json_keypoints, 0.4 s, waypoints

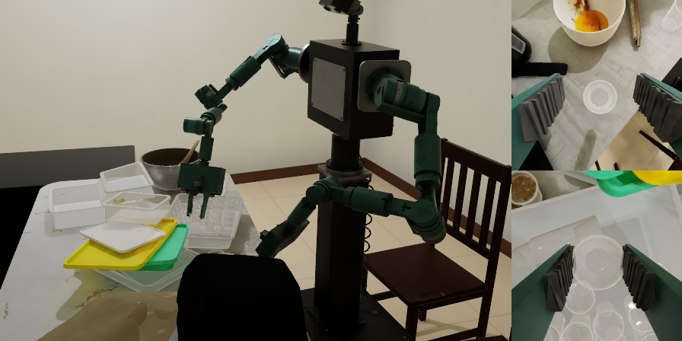R 498 -23 100, 28 33 -90, 77 -64 0, 41. L 392 340 88, 31 -46 -83, -82 -57 0, 62. Camera 902 1676 888, -32 -88 -34, -94 34 0
{"right": {"points": [464.7, -63.2, 208.5, 474.5, -3.6, 100.4, 521.8, -42.6, 100.6]}, "left": {"points": [354.9, 394.8, 187.8, 358.3, 316.4, 88.2, 426.1, 363.0, 87.8]}}

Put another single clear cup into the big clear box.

{"right": {"points": [465.1, -63.2, 204.6, 475.0, -4.1, 96.4, 521.3, -42.1, 96.5]}, "left": {"points": [354.5, 393.1, 184.6, 358.4, 316.3, 83.8, 425.9, 363.1, 84.2]}}
